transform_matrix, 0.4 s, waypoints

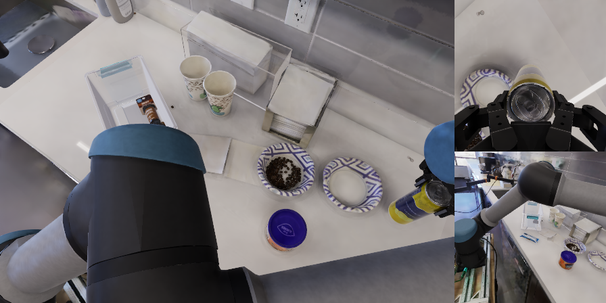R 704 -399 172, 0 0 -100, -50 -86 0, 54. Camera 302 -206 725, 35 29 -89, 65 -76 0
matrix: 0.863 -0.504 0.002 0.704 -0.504 -0.863 -0.001 -0.399 0.002 0.000 -1.000 0.172; gripper: 0.054

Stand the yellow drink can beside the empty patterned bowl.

matrix: 0.862 -0.506 0.003 0.704 -0.506 -0.862 -0.003 -0.401 0.004 0.001 -1.000 0.159; gripper: 0.014
